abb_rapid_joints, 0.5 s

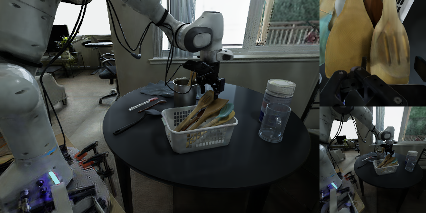R joints -3 28 -13 -101 12 134 -12, 671 -159 161, 11 1 -99, 14 99 2, 74. Camera -1 -569 499, 59 67 -46, 74 -68 -3
MoveAbsJ [-2.5,28.4,-12.7,-100.5,12.0,134.4,-12.2], vmax, fine, tool0;
g_MoveTo 73.5;

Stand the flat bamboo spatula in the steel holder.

MoveAbsJ [-2.3,29.1,-13.0,-99.4,11.8,134.0,-12.2], vmax, fine, tool0;
g_MoveTo 33.1;
